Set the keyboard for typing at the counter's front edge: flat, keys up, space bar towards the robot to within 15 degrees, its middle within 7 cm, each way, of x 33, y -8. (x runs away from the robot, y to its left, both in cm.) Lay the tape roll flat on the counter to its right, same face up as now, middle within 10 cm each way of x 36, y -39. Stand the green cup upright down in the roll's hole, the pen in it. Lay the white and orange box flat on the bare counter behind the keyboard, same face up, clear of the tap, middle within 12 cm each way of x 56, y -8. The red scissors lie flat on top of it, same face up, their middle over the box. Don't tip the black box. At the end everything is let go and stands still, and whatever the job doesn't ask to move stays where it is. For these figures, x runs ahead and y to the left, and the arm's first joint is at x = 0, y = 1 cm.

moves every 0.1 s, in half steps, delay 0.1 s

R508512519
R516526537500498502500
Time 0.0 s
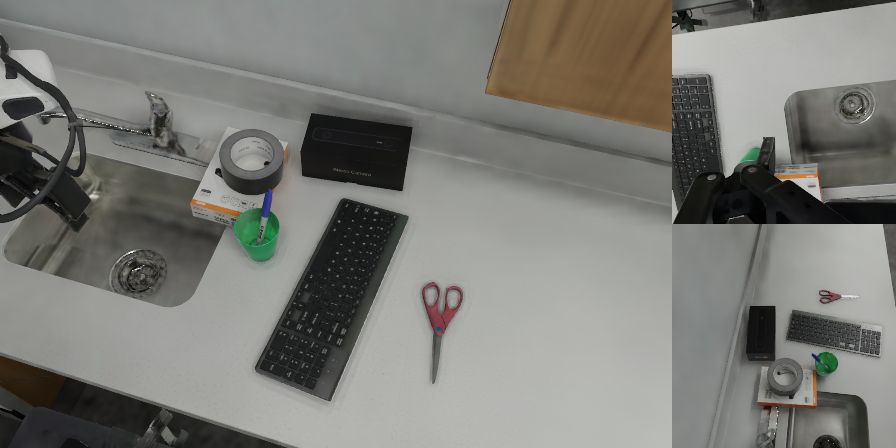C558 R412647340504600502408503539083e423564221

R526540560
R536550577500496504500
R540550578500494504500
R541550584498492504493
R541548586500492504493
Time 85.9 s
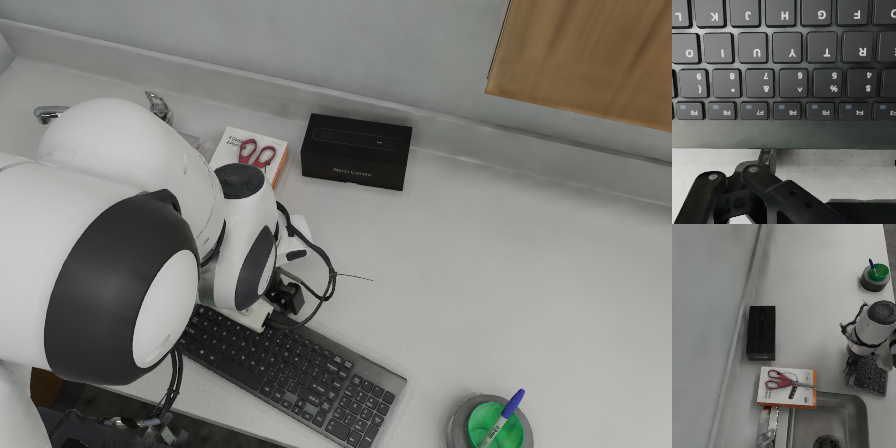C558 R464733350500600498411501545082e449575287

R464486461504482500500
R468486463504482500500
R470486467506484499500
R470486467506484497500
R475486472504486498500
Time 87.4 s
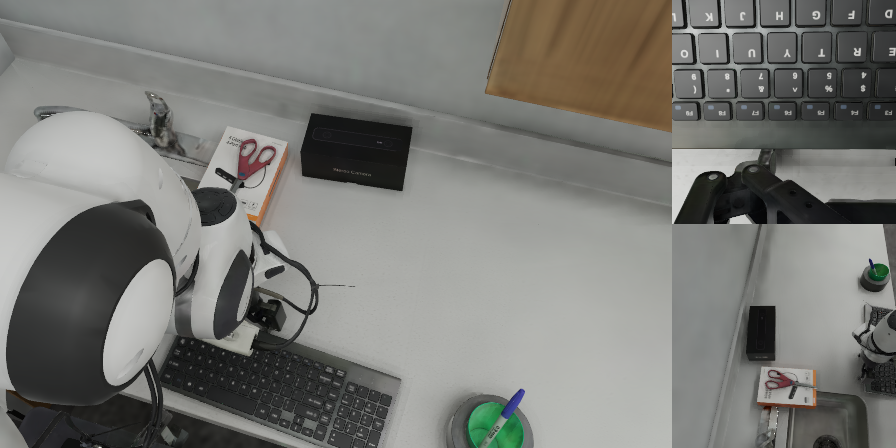C558 R457733342499600498405500532082e447572283

R489486491504494500500
R495488494
R502492498
R504496502
R506498503
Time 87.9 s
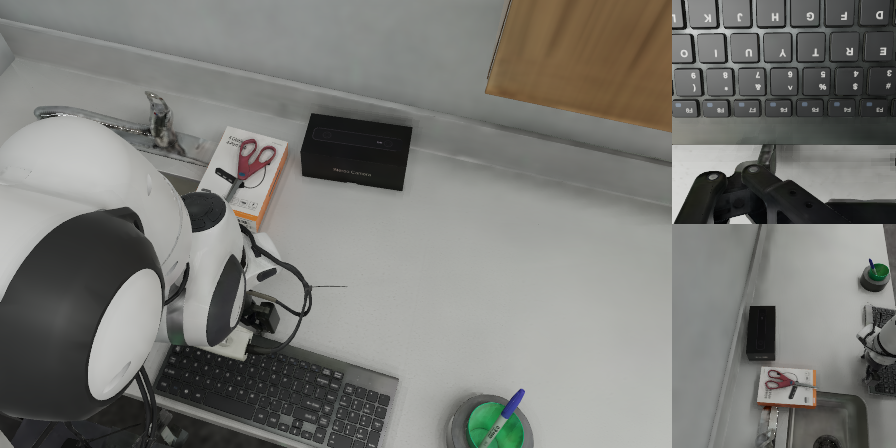C558 R455732340500600500404500529082e446571281

R504500504
R504502504
R503502506
R501502506
R501502506
R501502506
R501502506
R501502506
R503480514
R508460523
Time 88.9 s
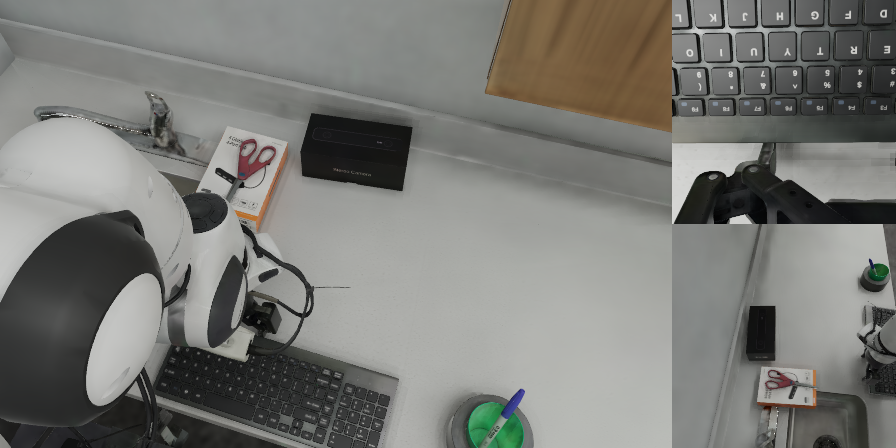C558 R455731341500600500404500529081e446570280

R501438552500490500500
R494422575498478500500
R485424588496472500500
R479434591496472500500
R476446585496472502500
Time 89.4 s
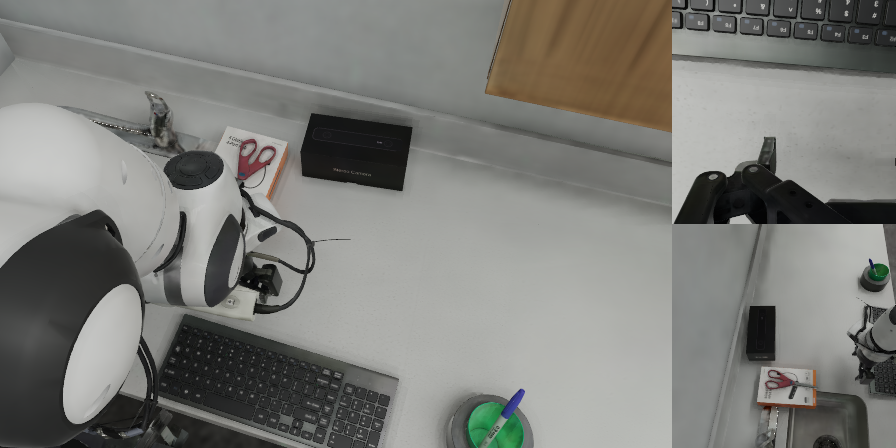C558 R455719354501600502401501516081e444569277

R480466562494480503500
R480474564494478503500
R477480571494476503500
R474482585494472505500
R475490573494478505500
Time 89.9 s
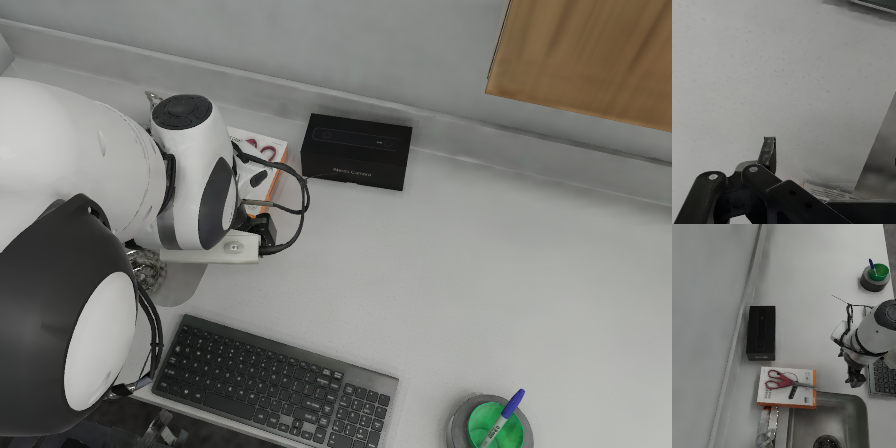C558 R453711368502600503400502500081e444569278

R476494577492476505500
R474498581492474503500
R471496591492470503500
R474500579494476503500
R474504583494474501500
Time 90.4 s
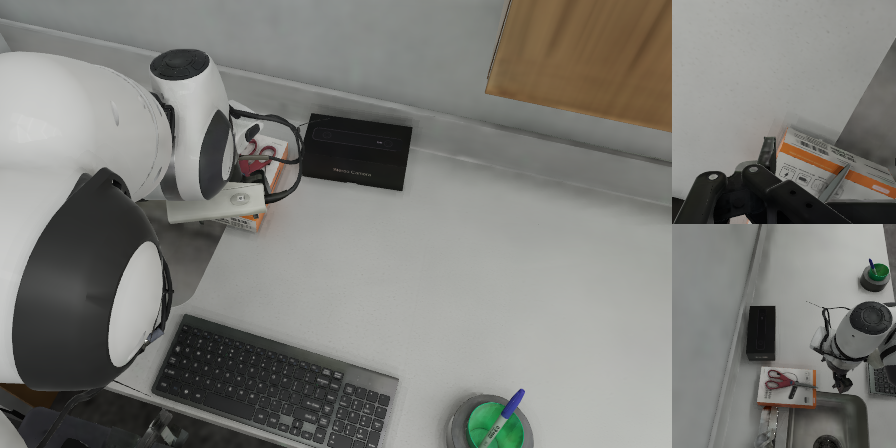C558 R450707382501600503401501483081e445573285

R477508587494472501500
R474508595494468501500
R476512581494474501500
R474518583492474501500
R475522587492472501500
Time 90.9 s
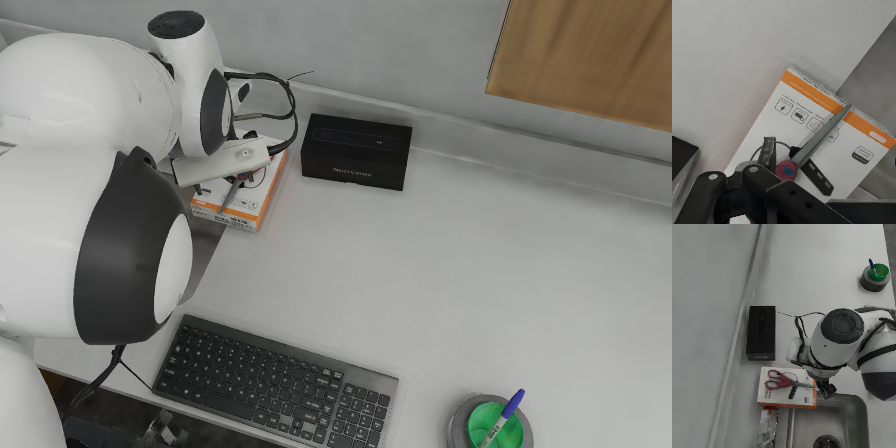C558 R447706397501600503406502466081e447579293

R474524597494468501500
R476526583494474501500
R476532585494474501500
R475536589494472501500
R472538597494470501500
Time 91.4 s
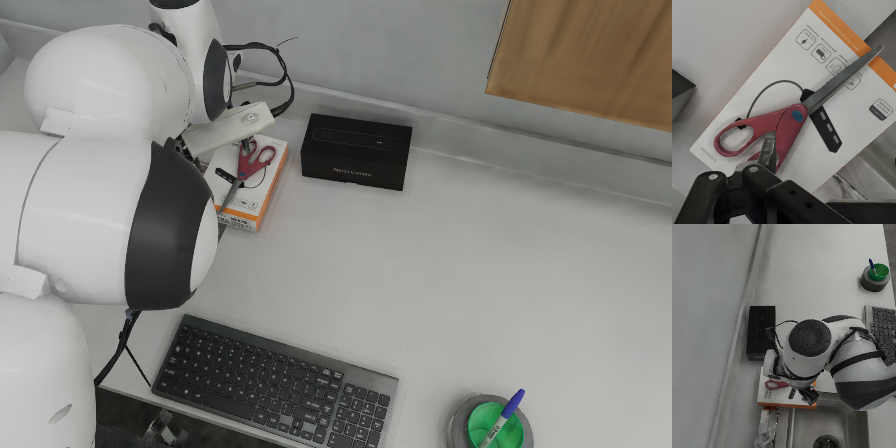C558 R444707411501600502413502450081e448589303

R474536583494476501500
R474540579494476501500
R477540573494478501500
R479538568494480501500
R478536561494482501500
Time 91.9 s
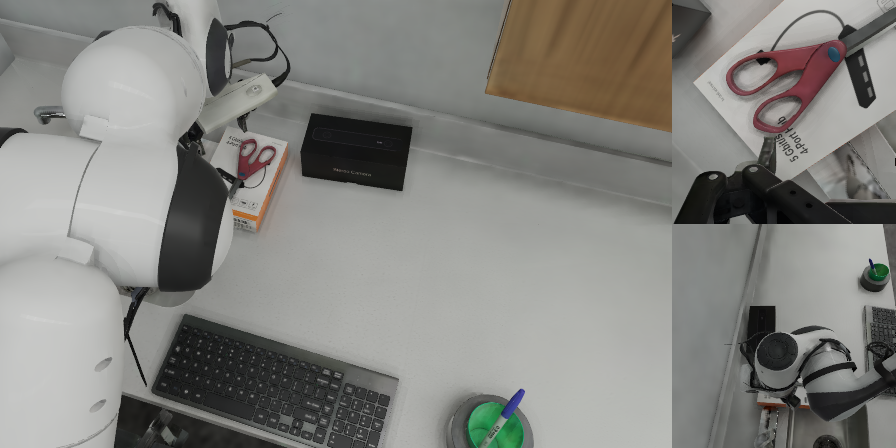C558 R442710425500600502422501437081e448601311

R481532548496486500500
R480530540496488498500
R481528532496490498500
R483526526494490499500
R482526524494492499500
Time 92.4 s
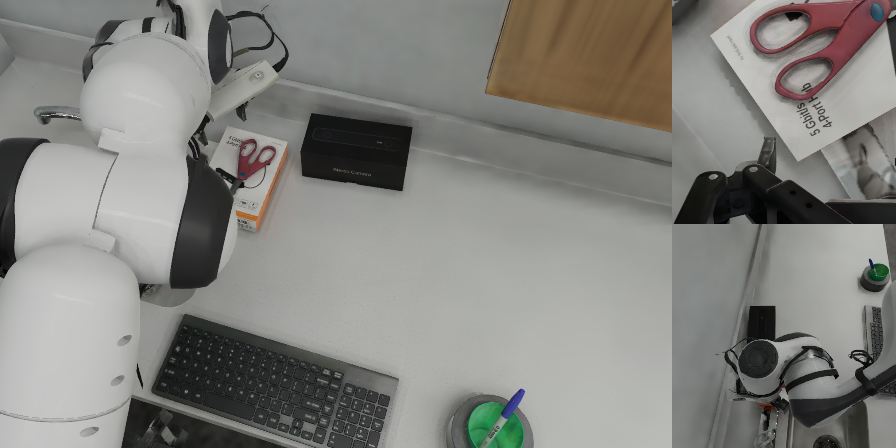C558 R441713432500600502427501432081e446610316

R482526522494492501500
R482526520496492500500
R484526516496494498500
R483524510496496498500
R484520504494496499500
